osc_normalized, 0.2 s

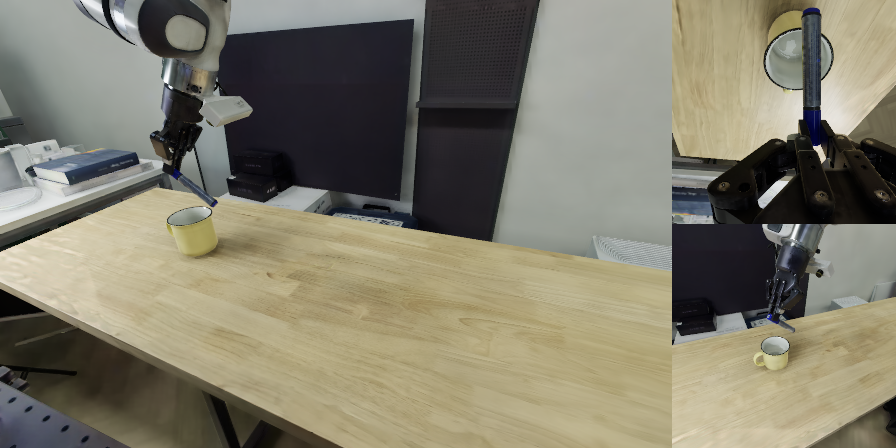R 563 218 201, -11 45 -88, -98 -18 4, 17. Camera 78 -342 392, 81 34 -47, 35 -93 -6

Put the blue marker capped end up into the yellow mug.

[-0.035, 0.144, 0.036, 0.120, -0.008, 0.058, 0.99]
